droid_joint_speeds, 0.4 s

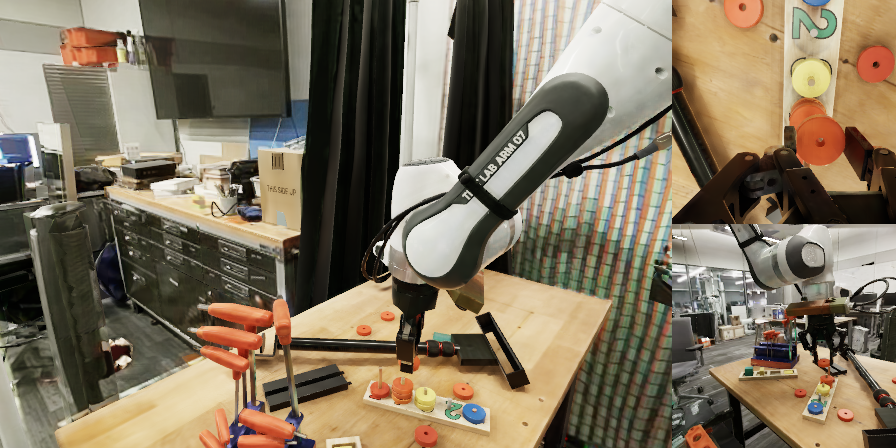R joints -8 -6 4 -150 -5 148 -25, 446 -40 100, 5 -7 -100, -41 91 -8, 36. Camera 132 450 497, 68 -68 -26, -71 -71 -1

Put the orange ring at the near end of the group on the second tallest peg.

[0.00, 0.11, -0.01, 0.00, -0.05, 0.10, 0.04, 1.00]
